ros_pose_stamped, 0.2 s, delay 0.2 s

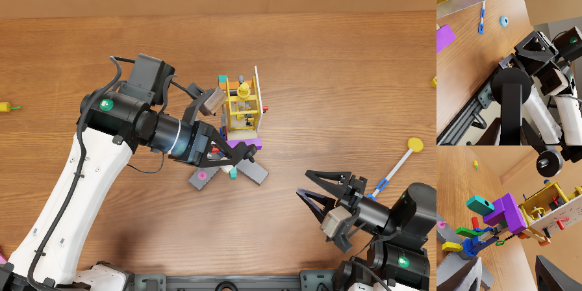R 184 -138 232, 52 85 -10, 56 -25 79, 44. L 214 11 312, -19 -86 -48, -33 -41 85, 14. Camera 21 36 913, 34 -1 -94, -2 -100 0
right_pose: {position: {x: 0.1839, y: -0.1380, z: 0.2317}, orientation: {x: -0.418, y: -0.613, z: -0.669, w: 0.036}}
right_gripper: {position: 0.0439}
left_pose: {position: {x: 0.2142, y: 0.0108, z: 0.3118}, orientation: {x: 0.839, y: -0.193, z: 0.004, w: 0.509}}
left_gripper: {position: 0.0138}

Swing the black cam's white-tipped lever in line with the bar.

right_pose: {position: {x: 0.1819, y: -0.1381, z: 0.2456}, orientation: {x: -0.388, y: -0.624, z: -0.677, w: 0.022}}
right_gripper: {position: 0.0444}
left_pose: {position: {x: 0.2262, y: 0.0181, z: 0.2970}, orientation: {x: 0.825, y: -0.366, z: 0.076, w: 0.424}}
left_gripper: {position: 0.0000}
